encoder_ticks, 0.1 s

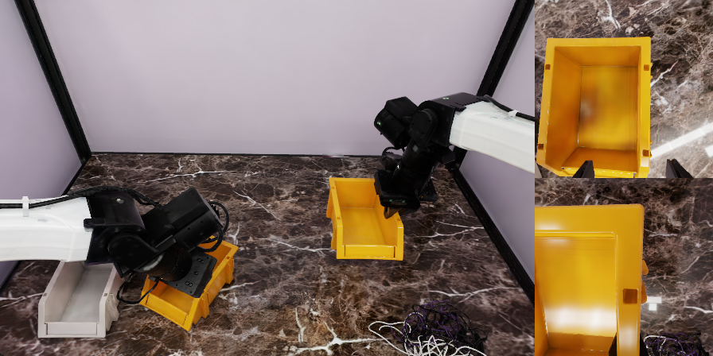R joints 31 103 93 -70 1 26, 336 -234 165, 15 7 -99, 0 -100 -7, 9. L joints -60 85 60 -43 -19 -30, 216 140 131, 45 -14 -88, -41 -91 -7, 50. Camera -169 10 671, 77 0 -64, 1 -100 1
2396,3224,3108,1249,2055,2348,9,1368,3013,2733,1558,1831,1702,50

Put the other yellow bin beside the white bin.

2396,3224,3108,1249,2055,2348,0,1358,3022,2759,1560,1846,1718,50
